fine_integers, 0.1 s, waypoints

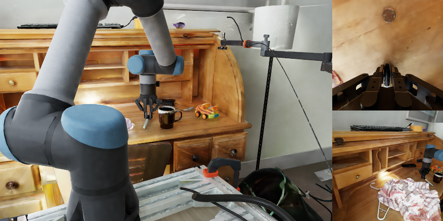R 617 -250 26, -5 2 -100, -40 -92 0, 12. Camera -456 6 400, 91 -29 -30, -31 -95 0
61686,-25028,2607,-30624,6375,776,1245

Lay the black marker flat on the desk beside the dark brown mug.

61657,-24994,2626,-30614,6468,734,3836
